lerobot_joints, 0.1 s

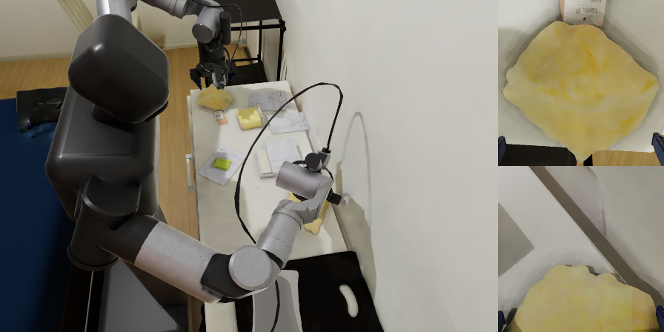R joints -72 -44 58 -86 -72 56 -89, 511 -20 14, 36 48 -80, 80 -59 0, 103. L joints -63 120 -69 -121 100 70 150, 243 453 80, -1 8 -100, -99 -11 0, 103. Camera 222 -541 879, 9 60 -80, 99 -15 0
{"right_j1.pos": -71.9, "right_j2.pos": -44.2, "right_j3.pos": 57.6, "right_j4.pos": -85.7, "right_j5.pos": -72.5, "right_j6.pos": 56.4, "right_j7.pos": -88.8, "right_grip.pos": 99, "left_j1.pos": -63.4, "left_j2.pos": 119.5, "left_j3.pos": -68.6, "left_j4.pos": -121.3, "left_j5.pos": 99.6, "left_j6.pos": 69.8, "left_j7.pos": 150.3, "left_grip.pos": 99}

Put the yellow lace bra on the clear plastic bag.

{"right_j1.pos": -71.7, "right_j2.pos": -44.0, "right_j3.pos": 57.9, "right_j4.pos": -85.5, "right_j5.pos": -72.1, "right_j6.pos": 56.1, "right_j7.pos": -88.9, "right_grip.pos": 100, "left_j1.pos": -63.4, "left_j2.pos": 119.5, "left_j3.pos": -68.6, "left_j4.pos": -121.3, "left_j5.pos": 99.6, "left_j6.pos": 69.8, "left_j7.pos": 150.3, "left_grip.pos": 100}
